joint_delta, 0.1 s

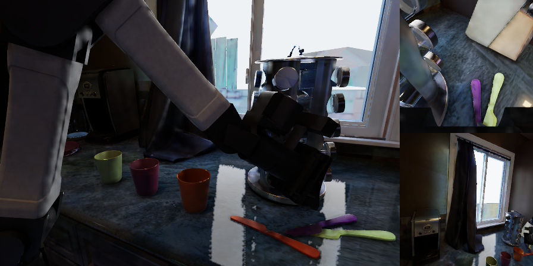R joints -46 108 59 16 0 0, 339 -356 51, 59 -61 -53, -72 -69 -1, 28. Camera -81 -337 297, 85 46 -26, 47 -88 -2

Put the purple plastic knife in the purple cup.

R490539534512499501499
